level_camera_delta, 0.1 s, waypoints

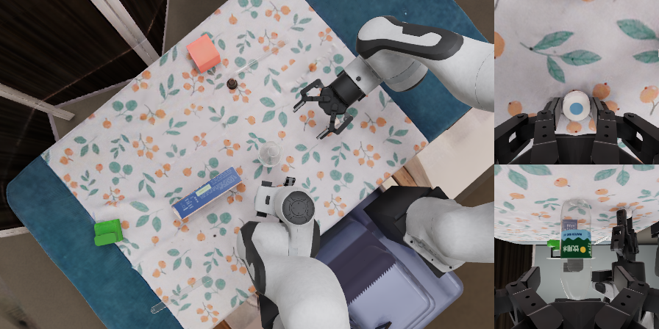R 159 1102 145, -71 35 -61, 65 0 -76, 85. L 109 1225 -60, 0 100 0, 17 0 99, 37. Camera 1247, 0 100 3, 100 0 0

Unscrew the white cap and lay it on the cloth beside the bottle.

R498500500501500499500 L500440500500498500518
